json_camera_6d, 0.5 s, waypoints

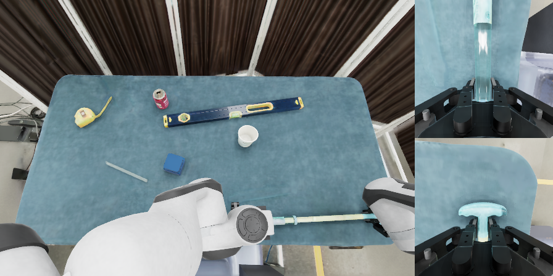R 565 275 788, -1 35 94, 5 93 -35, 16. L 93 295 776, 0 35 94, 5 94 -35, 24. Camera 853, 1 -35 -94
{"right": {"position": [0.565, 0.275, 0.788], "rotation": [0.999, -0.043, 0.026, 0.049, 0.935, -0.352], "gripper": 0.016}, "left": {"position": [0.093, 0.295, 0.776], "rotation": [0.999, -0.047, 0.020, 0.052, 0.936, -0.347], "gripper": 0.024}}

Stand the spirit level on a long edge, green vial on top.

{"right": {"position": [0.556, 0.249, 0.738], "rotation": [0.996, -0.073, 0.053, 0.086, 0.943, -0.320], "gripper": 0.054}, "left": {"position": [0.089, 0.267, 0.738], "rotation": [0.999, -0.046, 0.024, 0.052, 0.937, -0.347], "gripper": 0.074}}
